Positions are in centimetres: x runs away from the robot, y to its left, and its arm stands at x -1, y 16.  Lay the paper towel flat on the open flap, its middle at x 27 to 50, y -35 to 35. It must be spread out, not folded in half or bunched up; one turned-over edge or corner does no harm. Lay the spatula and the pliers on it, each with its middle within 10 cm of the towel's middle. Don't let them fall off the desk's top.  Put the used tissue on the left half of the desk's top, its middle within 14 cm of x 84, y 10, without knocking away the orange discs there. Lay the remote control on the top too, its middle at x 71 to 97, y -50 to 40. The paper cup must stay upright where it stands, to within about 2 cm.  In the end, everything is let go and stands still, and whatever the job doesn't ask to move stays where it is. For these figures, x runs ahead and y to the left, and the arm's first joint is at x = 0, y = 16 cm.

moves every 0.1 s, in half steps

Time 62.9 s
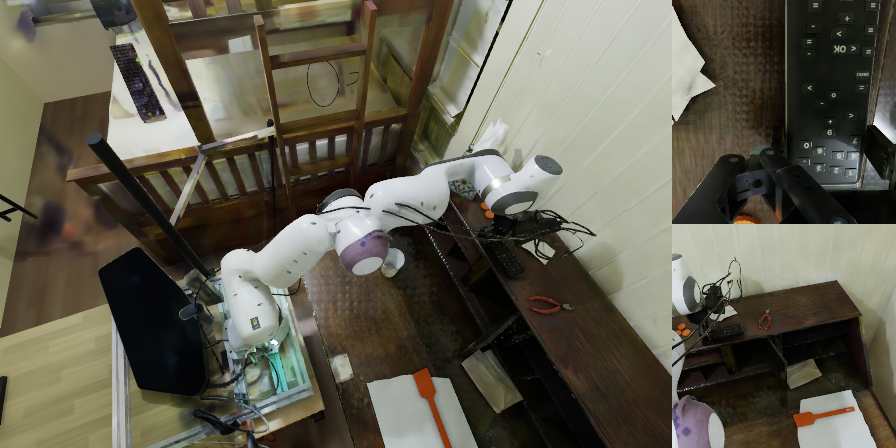C558 R626730379502600495407500463066e509659350

R498496498500500500516
R495464494500500500507
R491436491
R498418464498496500500
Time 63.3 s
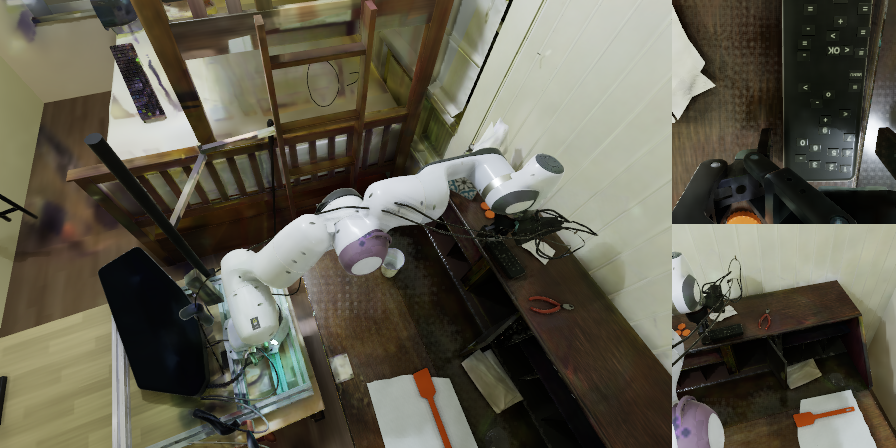C558 R625727379502600495407500463078e509658349

R508410437496490498500
R532430394491476495500
R552456358487464493500
R566476333481454490500
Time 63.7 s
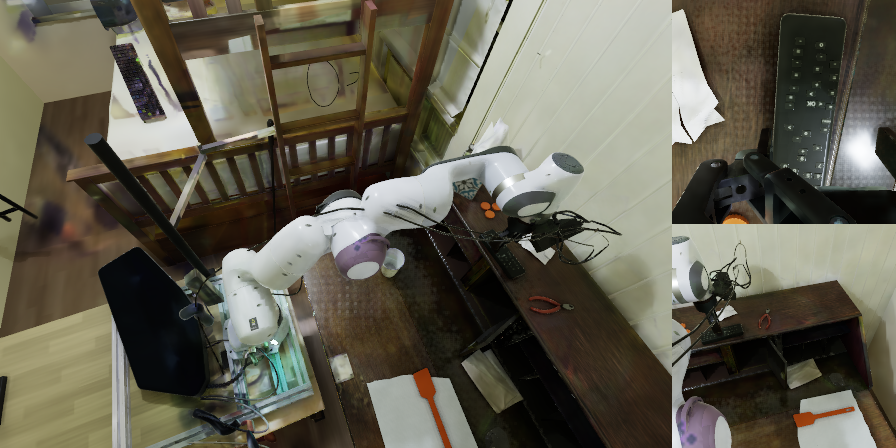C558 R629717364505600492412501453078e508656345

R575486326479448488500
R580486329478446484500
R580488335478446484500
R572494354481452488500
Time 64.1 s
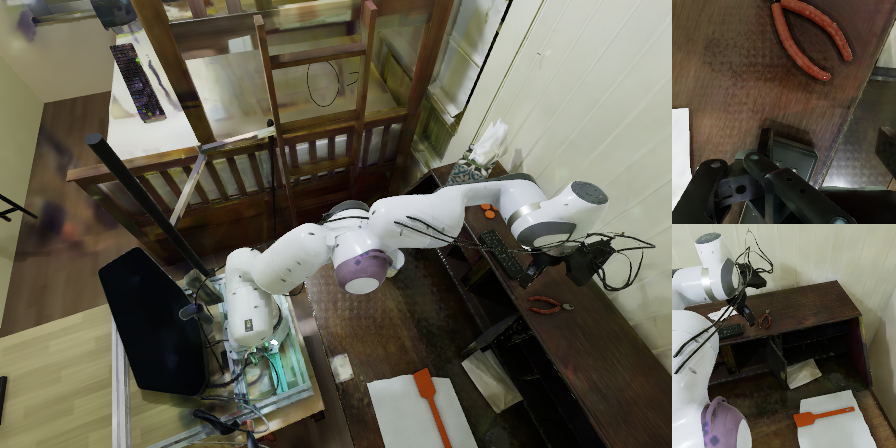C558 R639714338515598486426501433078e510656337

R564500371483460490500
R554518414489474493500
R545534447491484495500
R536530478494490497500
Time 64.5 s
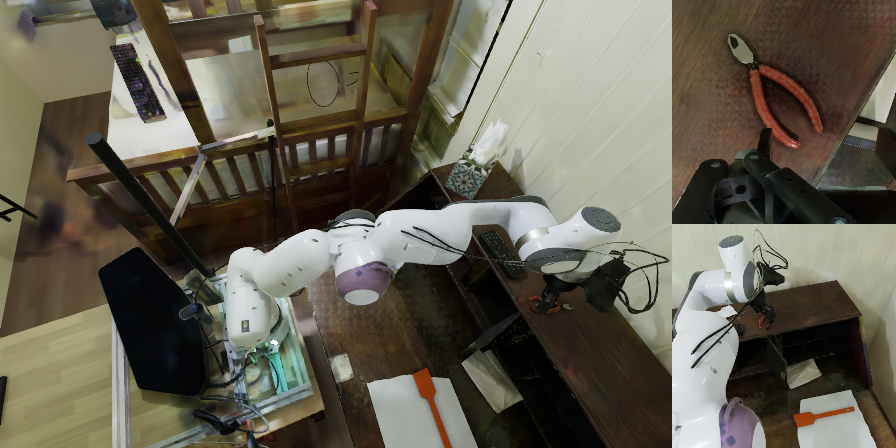C558 R644717324518597483434500425078e512657333

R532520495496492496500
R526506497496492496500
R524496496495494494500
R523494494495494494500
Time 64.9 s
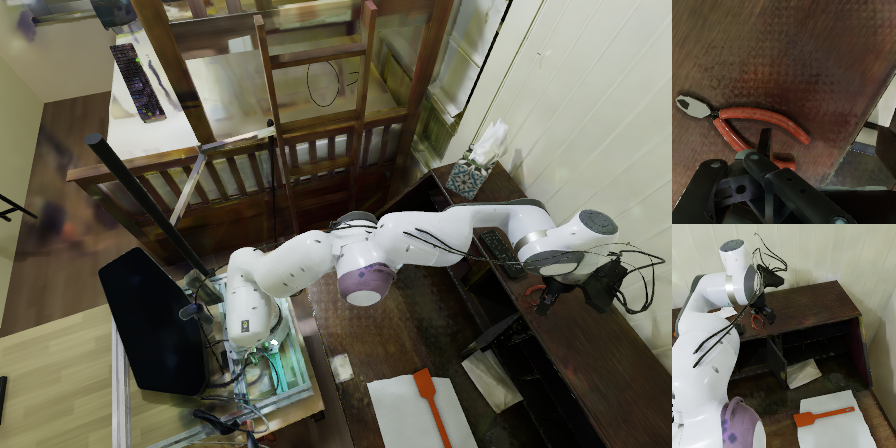C558 R645719325519597483435499424078e513659333

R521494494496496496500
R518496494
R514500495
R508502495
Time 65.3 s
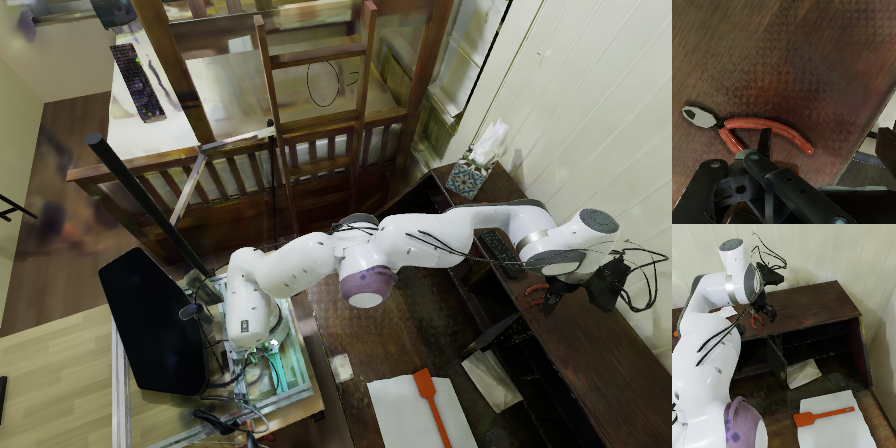C558 R648718324521596482436499423078e514661332

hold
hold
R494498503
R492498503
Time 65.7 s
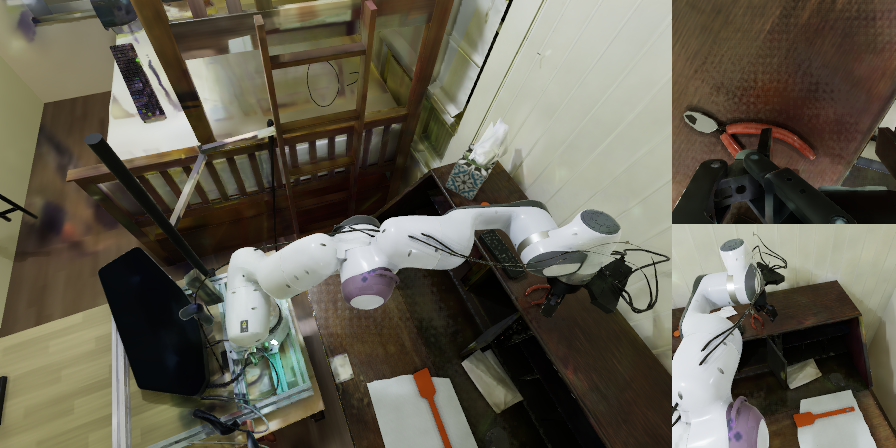C558 R649719324521596482436499423078e515662332

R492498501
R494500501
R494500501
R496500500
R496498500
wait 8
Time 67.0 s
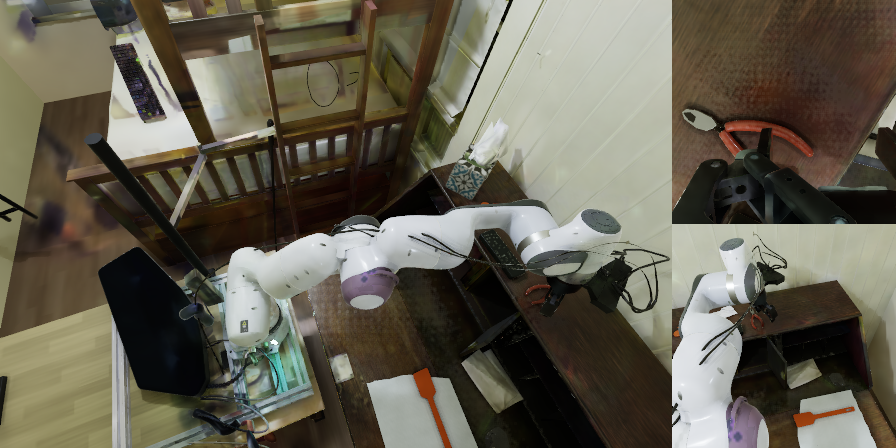C558 R648718324520596482436499423078e515662332

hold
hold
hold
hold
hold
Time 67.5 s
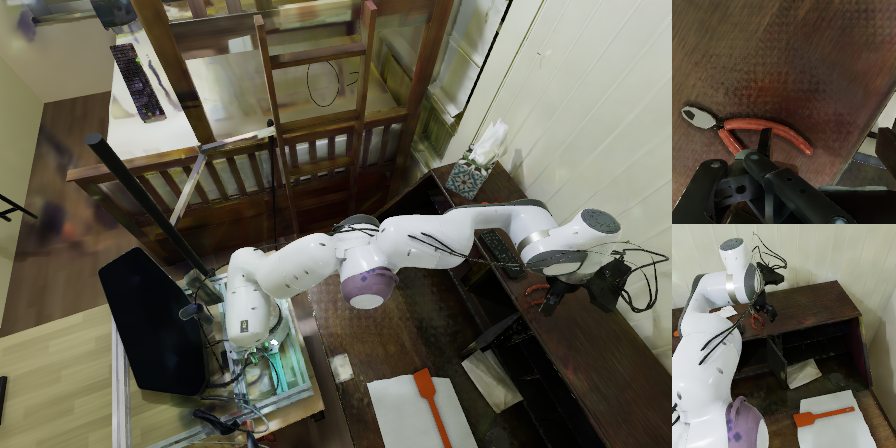C558 R648718324520596482436499423078e514661332

hold
hold
hold
R502500504510516497490
R501500510520534496490
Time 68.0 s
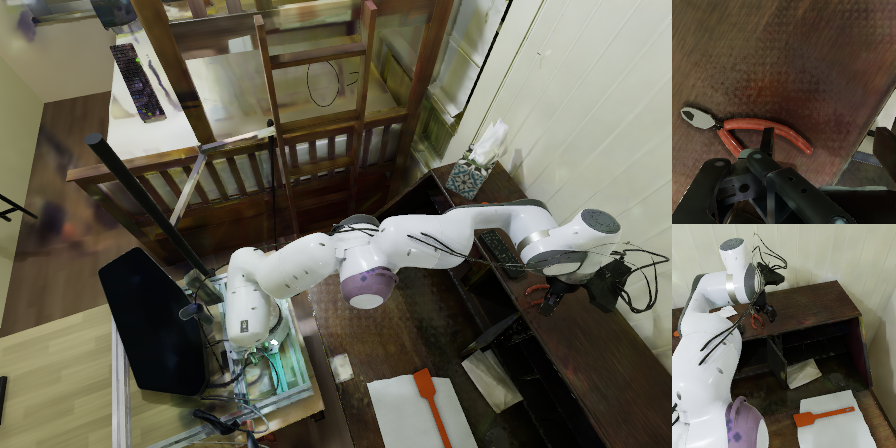C558 R647718324520596482434500425071e514661332

R502500516536562494493
R502500520550582493500
R506496521560598492500
R508494521563604492500
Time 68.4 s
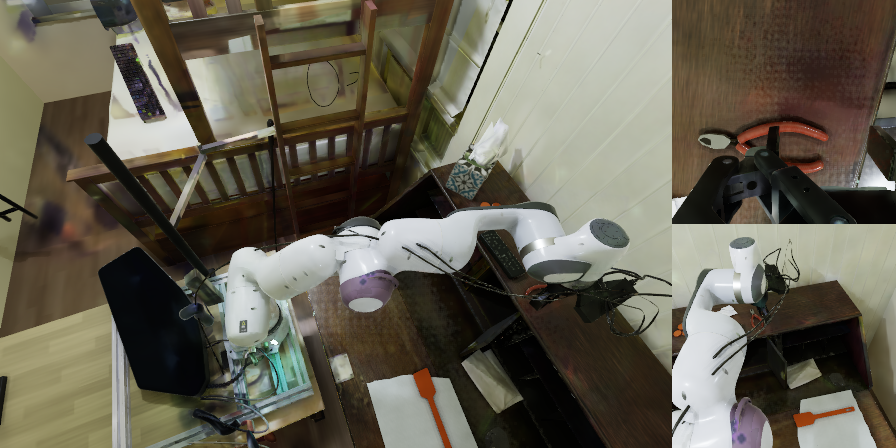C558 R647719326519598495410515458067e514661330

R511494527565608492500
R511494531563610490500
R510496535554616495500
R506498536546620501500
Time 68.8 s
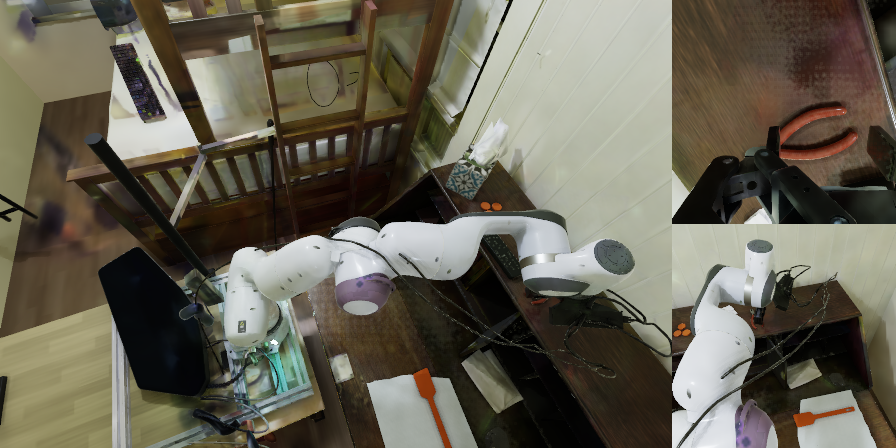C558 R648718329523597510404521518067e512657328

R505496534539622508500
R509498533535622511500
R513498529531614509500
R515500525529604509500
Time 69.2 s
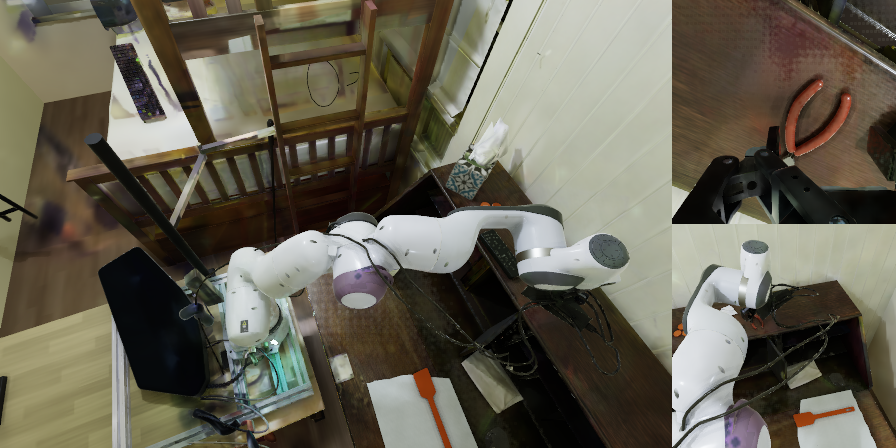C558 R647718333523597510431509571067e511656331

R516502521523582506500
R518502516519566504500
R517506512514542503500
R517506508510524501500
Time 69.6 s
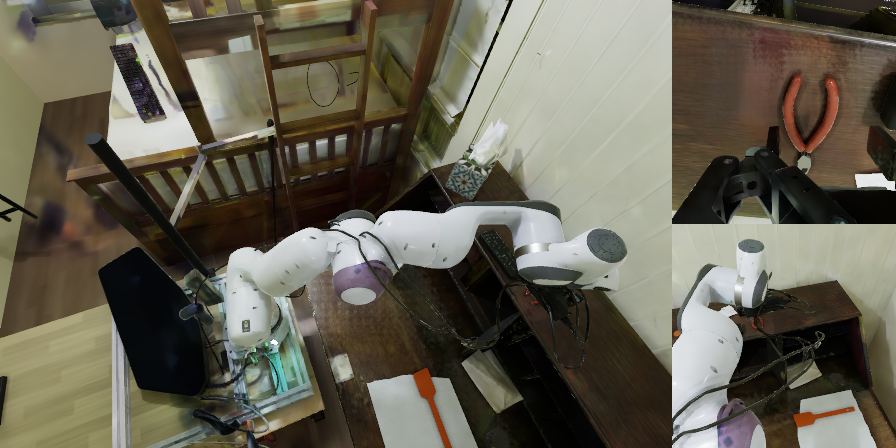C558 R647717335524597510456502590067e511656332

R517508506506512499500
R517506506506506497500
R517506508504504498500
R517506508504504498500
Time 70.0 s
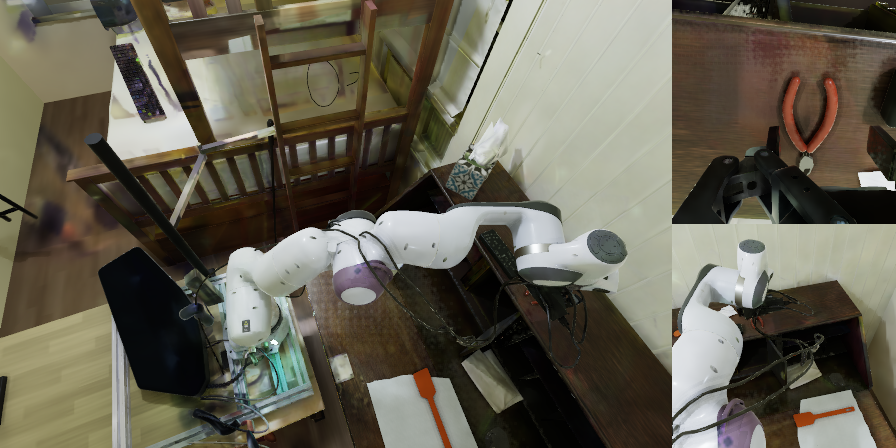C558 R647718335524597510458500591067e511656332

R517506506
R515504505
R512500503
R508498501
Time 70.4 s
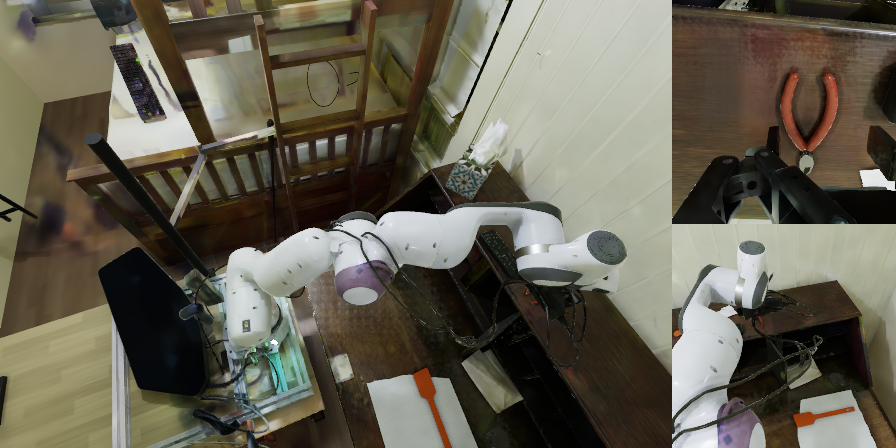C558 R649719336524596511459500591067e512657332

R506496499
hold
hold
hold
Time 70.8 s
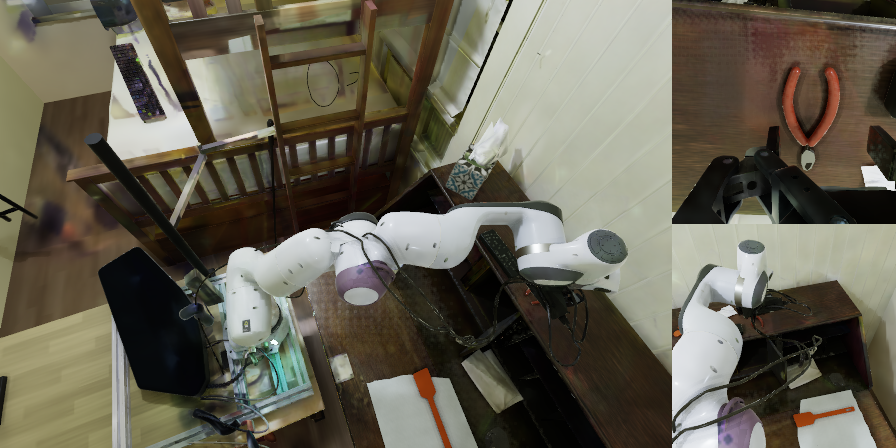C558 R649718336525596511459500591067e512658333

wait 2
R504520500
R508540501
R512554501
R516562500
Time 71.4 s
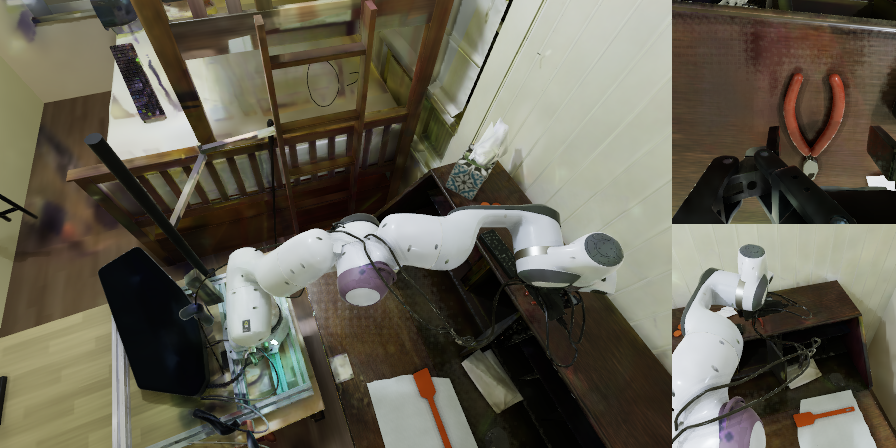C558 R650723336524596510460500592067e513660333

R514552501
R512540501
R508526503
R506516503
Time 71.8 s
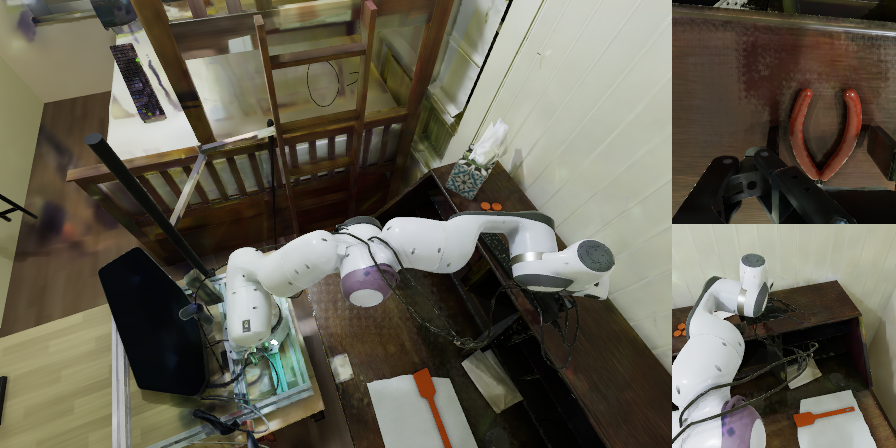C558 R651730335524597510460501592067e515663333

R504506504
R504502504
R502500504
R502498504
R502500504
R502500504
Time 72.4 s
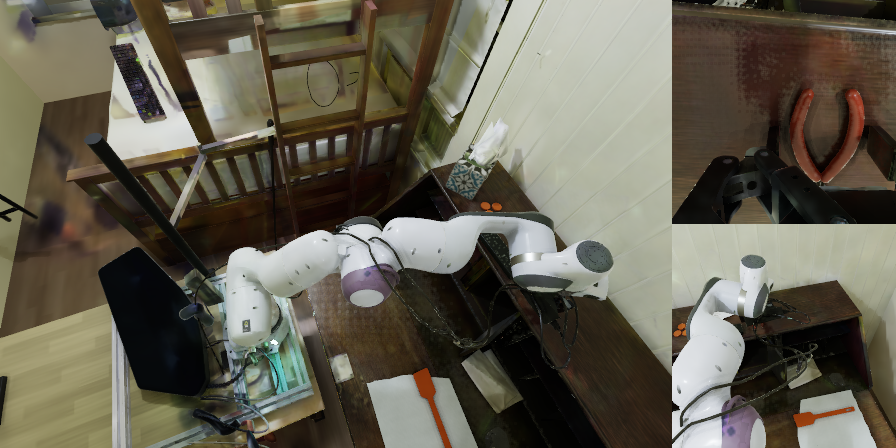C558 R652731336525596510460501592067e515663333

hold
hold
hold
R500500498502496500460
